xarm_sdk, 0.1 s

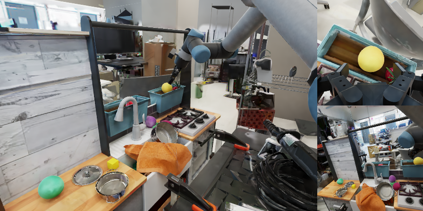R 797 -387 339, 51 0 -86, 40 -89 23, 82. Camera 181 459 550, 61 -72 -34, -76 -65 0
arm.set_servo_cartesian([796.8, -387.0, 338.6, 164.7, -27.2, 31.4])
arm.set_gripper_position(817)

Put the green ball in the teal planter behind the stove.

arm.set_servo_cartesian([797.8, -375.0, 338.8, 164.8, -27.3, 31.5])
arm.set_gripper_position(819)
